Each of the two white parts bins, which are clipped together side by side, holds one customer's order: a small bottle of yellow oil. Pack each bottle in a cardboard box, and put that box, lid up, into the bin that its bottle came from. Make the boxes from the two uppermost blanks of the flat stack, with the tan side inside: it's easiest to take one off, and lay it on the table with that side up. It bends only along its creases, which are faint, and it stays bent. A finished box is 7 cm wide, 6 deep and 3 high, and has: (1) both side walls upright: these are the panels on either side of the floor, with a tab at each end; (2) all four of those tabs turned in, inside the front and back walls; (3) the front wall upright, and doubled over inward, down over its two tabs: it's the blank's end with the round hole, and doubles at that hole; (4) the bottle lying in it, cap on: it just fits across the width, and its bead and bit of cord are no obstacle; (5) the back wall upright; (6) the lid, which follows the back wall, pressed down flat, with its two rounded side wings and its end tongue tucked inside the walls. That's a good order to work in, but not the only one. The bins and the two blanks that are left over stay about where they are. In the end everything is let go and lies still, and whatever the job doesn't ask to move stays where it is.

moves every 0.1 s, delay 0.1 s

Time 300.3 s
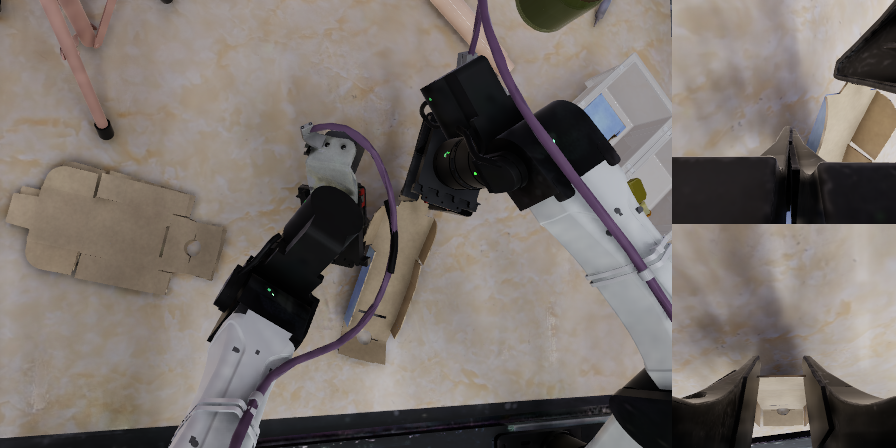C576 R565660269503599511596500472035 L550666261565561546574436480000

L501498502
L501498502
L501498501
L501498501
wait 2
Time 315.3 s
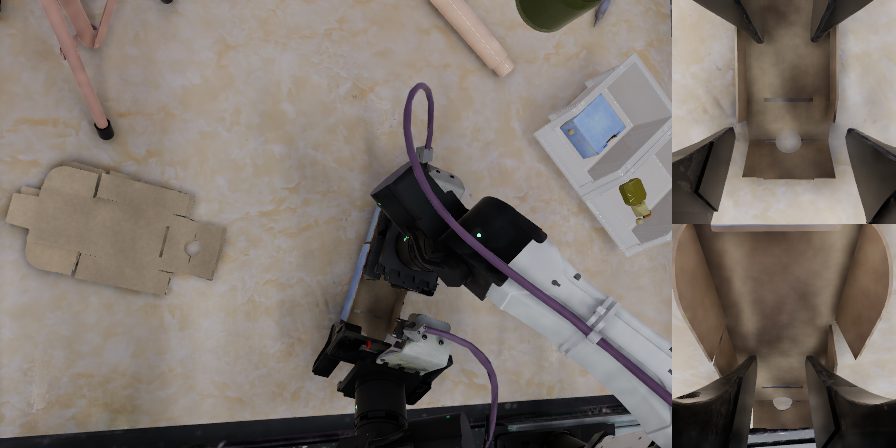C576 R557674243499600499595501468040 L551670224522568570595501469090

R501503499
R501503499
R501503499
R501503499
R501503500
R501502499
R501503499
R501502499
R501502500 L500500502
R501502500 L501500505
R501502499 L501501507
R501502499 L502501510
R501502500 L503501509
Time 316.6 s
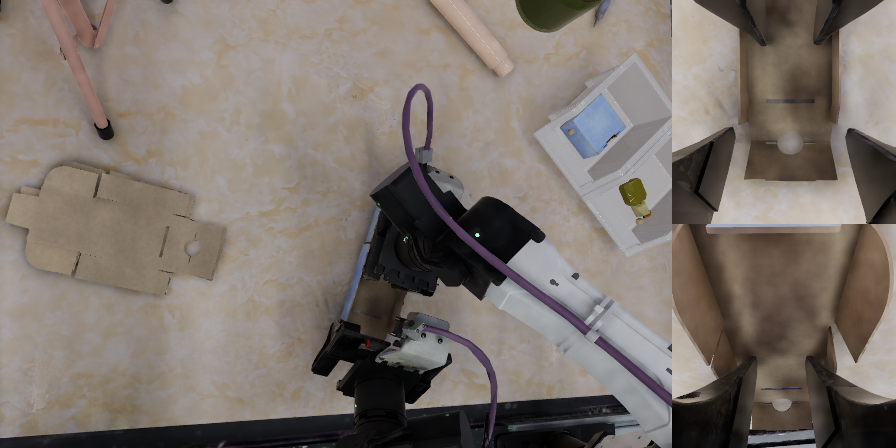C576 R557675243499600498595500468040 L551670225522568570595502469090

R501502499 L504501505
R501502499 L505501503
R501502499 L506500502
R501502500 L506500502
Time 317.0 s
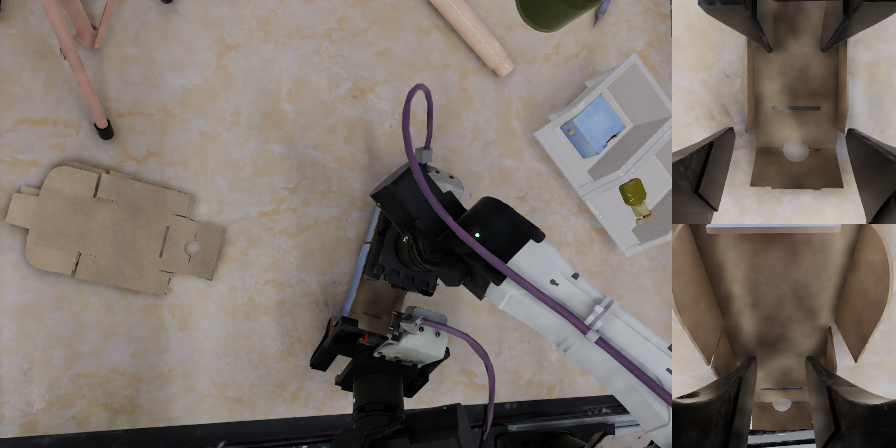C576 R557675243499600498595500468040 L550670226521568571595502470090

R501502500 L505501502
R501502500 L505500502
R501502499 L505498502
R501502499 L505497501
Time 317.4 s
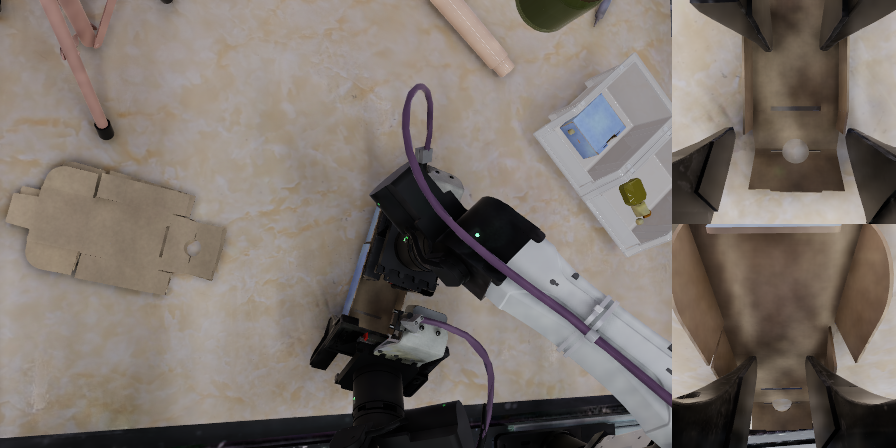C576 R557675243499600498595500468040 L550671226521568570595502469090

R501502499 L504496501
R501502499 L504496501
R501502500 L503497501
R501502499 L502498501
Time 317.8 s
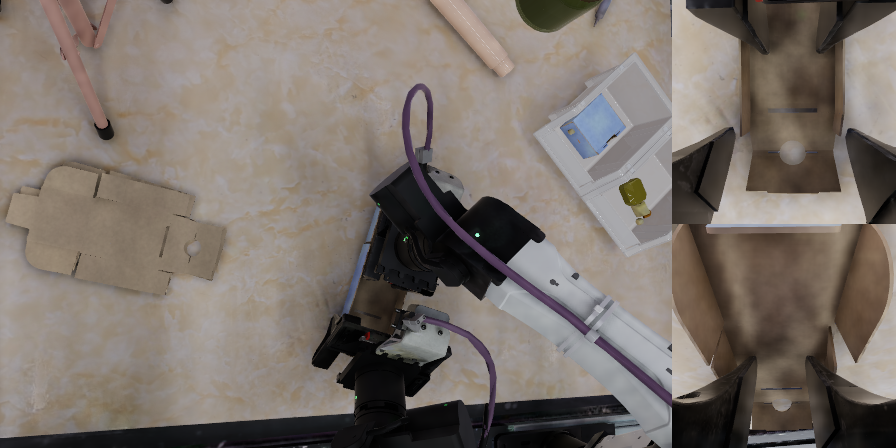C576 R557675243499600498595500468040 L551671227522568570595502469090

R501502499
R501502499
R501502499
R501502499
R501502499 L499500500500500500488
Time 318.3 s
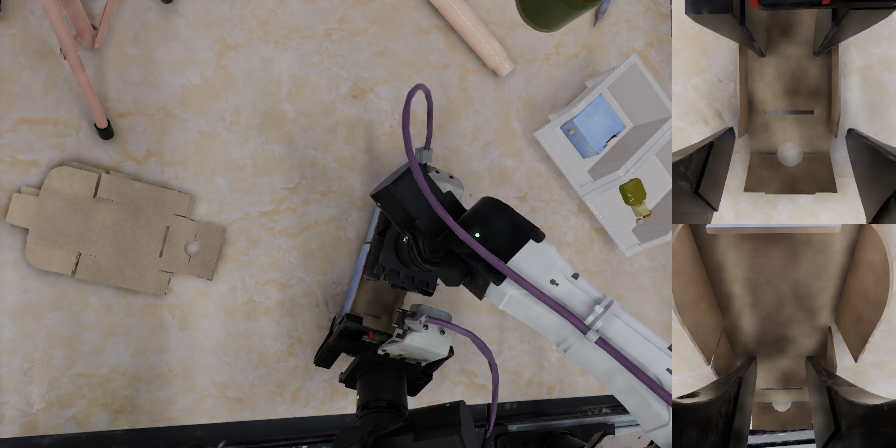C576 R557675243499600498595500468040 L552670227522568570595501469090

R501502499 L499500500499500500488
R501502499 L500500500499500500478
R501502500 L500500500500500500486
R501502499 L500500500500500500477
